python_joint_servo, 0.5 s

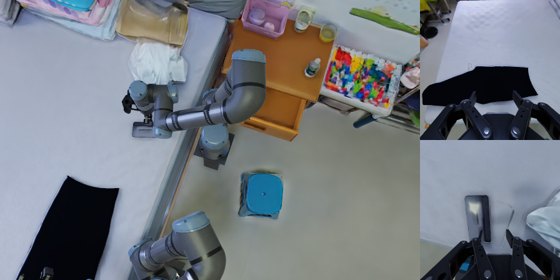R joints -72 -75 -141 -55 93 2, 327 -358 77, -3 4 -100, 27 -96 -5, 58. L joints -44 -54 -110 -85 70 42, 382 410 416, 48 0 -88, -1 -100 0, 88. Camera -100 10 1718, 7 -21 -98, -94 -33 0
right.servo_j([-1.250, -1.313, -2.455, -0.963, 1.623, 0.042])
right.gripper.move(0.058)
left.servo_j([-0.768, -0.947, -1.922, -1.480, 1.217, 0.740])
left.gripper.move(0.088)

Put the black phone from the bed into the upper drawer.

right.servo_j([-1.048, -1.407, -2.534, -0.781, 1.574, 0.228])
right.gripper.move(0.057)
